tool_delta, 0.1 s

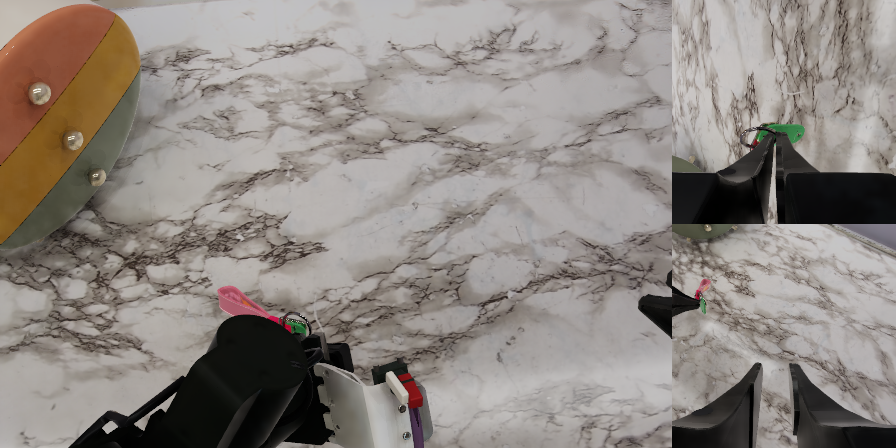R 203 470 150, -63 32 71, 75 2 66, 23. L -41 644 156, 49 66 56, 19 55 -81, 5. Camera 754, -2 92 38, 100 2 0

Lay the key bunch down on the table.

R490506505499496499501 L488500528497485496495
